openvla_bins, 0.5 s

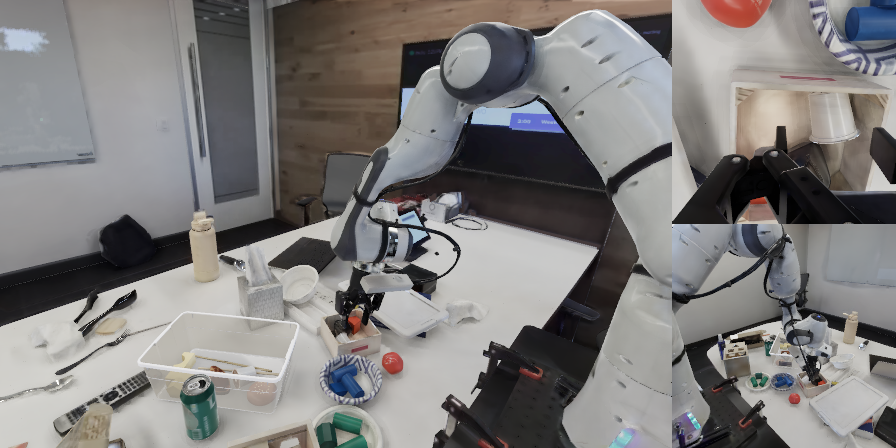R 50 269 908, -18 95 26, -88 -3 -48, 62. Camera 657, 3 -94 -35

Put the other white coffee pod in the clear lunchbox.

122 149 139 129 90 115 178
